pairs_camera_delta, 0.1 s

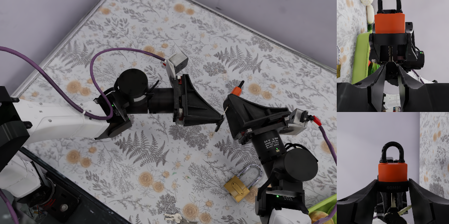R 145 -20 604, -29 -89 35, -1 37 93, 48. L 101 7 593, 100 -2 5, 4 -33 -94, 20. Camera 762, 0 -34 -94

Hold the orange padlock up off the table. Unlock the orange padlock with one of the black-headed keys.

R: position x=+0 y=+0 z=+0 rotation rx=-0.1 ry=-0.1 rz=+0.0 grip=-44 | L: position x=+1 y=-2 z=+0 rotation rx=+0.1 ry=+0.1 rz=+0.0 grip=-20
